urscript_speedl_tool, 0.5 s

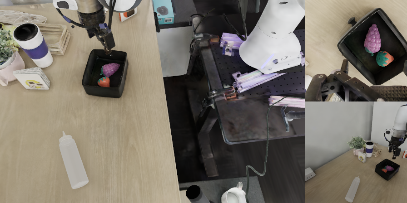R -174 597 538, -1 100 3, 67 3 -74, 88. Camera 757, 0 88 48, 100 0 0

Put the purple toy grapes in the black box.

speedl(in_tool([0.000, 0.000, 0.001, 0.00, -0.01, 0.01]), a=5)
rq_move(0)
